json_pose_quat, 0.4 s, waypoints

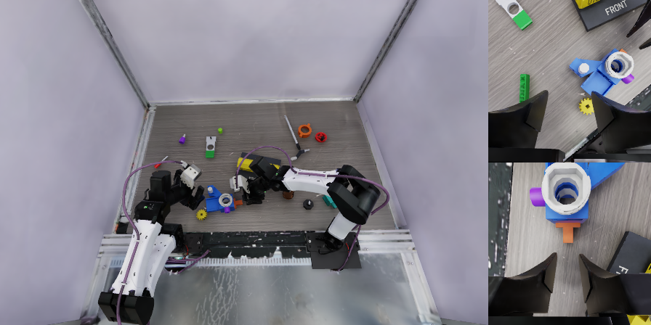R 171 25 46, -12 69 -71, 99 16 -1, 38. L 178 225 119, 60 -49 -63, -63 -77 0, 75. Camera -164 11 956, 49 2 -87, -1 -100 -3
{"right": {"position": [0.171, 0.025, 0.046], "rotation": [0.291, -0.600, -0.706, -0.241], "gripper": 0.038}, "left": {"position": [0.178, 0.225, 0.119], "rotation": [0.142, 0.851, -0.306, 0.403], "gripper": 0.075}}

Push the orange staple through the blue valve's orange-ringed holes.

{"right": {"position": [0.171, 0.032, 0.043], "rotation": [0.292, -0.598, -0.706, -0.243]}, "left": {"gripper": 0.074}}
